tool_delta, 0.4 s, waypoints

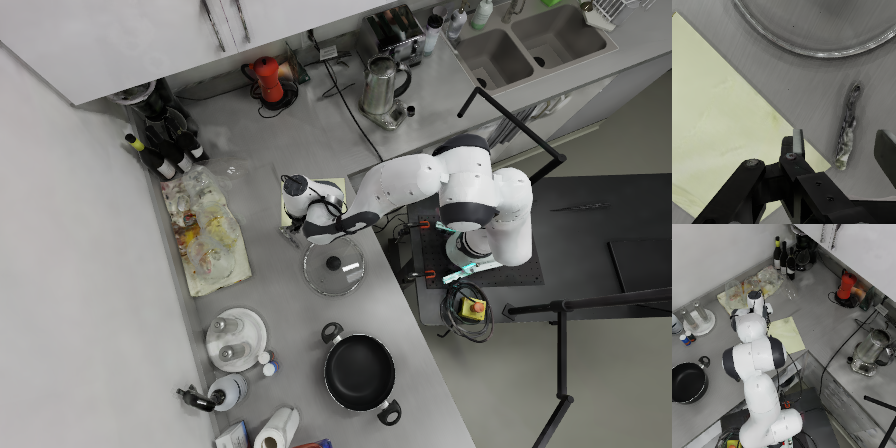R -123 1161 370, -3 100 -3, -65 -4 -76, 52. Camera 1322, 0 95 31, 100 0 0

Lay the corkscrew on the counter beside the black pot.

R452549623504501510500
